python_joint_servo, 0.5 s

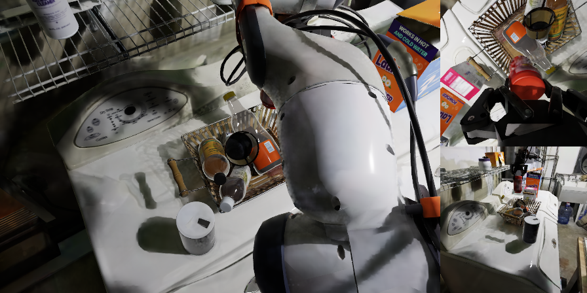R joints 22 33 -54 -66 28 91 7, 676 -151 273, 6 1 -100, 52 85 4, 65. Camera 197 179 773, 53 -20 -83, -36 -93 0
arm.servo_j([0.389, 0.575, -0.948, -1.160, 0.489, 1.585, 0.126])
arm.gripper.move(0.065)

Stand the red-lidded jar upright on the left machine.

arm.servo_j([0.424, 0.521, -0.952, -1.203, 0.454, 1.603, 0.075])
arm.gripper.move(0.026)
